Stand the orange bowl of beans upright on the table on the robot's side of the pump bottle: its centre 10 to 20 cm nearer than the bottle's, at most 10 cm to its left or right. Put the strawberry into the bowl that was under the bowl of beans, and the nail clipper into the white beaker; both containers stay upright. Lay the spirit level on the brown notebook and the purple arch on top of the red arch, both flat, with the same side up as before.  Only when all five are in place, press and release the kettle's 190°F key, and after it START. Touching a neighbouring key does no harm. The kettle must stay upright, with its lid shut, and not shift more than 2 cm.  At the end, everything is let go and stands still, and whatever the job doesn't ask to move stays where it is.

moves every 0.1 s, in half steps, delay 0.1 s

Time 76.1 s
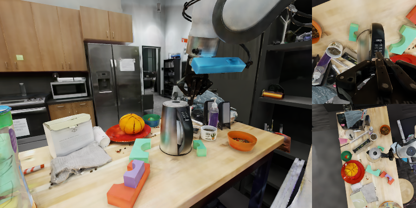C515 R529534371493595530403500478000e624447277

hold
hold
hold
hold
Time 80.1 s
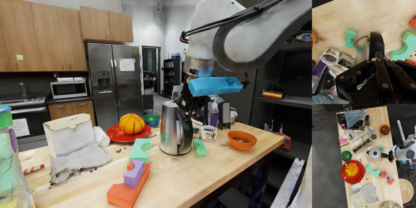C515 R527547368494595531403501477000e619444280

R495510496
R494512498
R496514498
R498514499
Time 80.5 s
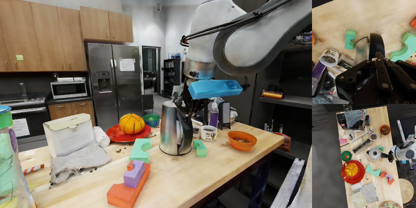C515 R526548368493595531403501477000e619443281

R500512500
R501512498
R503512499
R503512499
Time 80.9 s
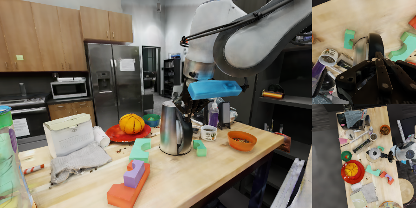C515 R526548368493595531403500477000e619444281

R503512499
R503512499
R503512499
R503512499
R503512499
R503512499
R503512499
R503512499
R503512499
R505490493
R505468487
R508422480490502498500
R510376471482502497500
R507350468476500496540
R503344467471496497540
R503388471475496498540
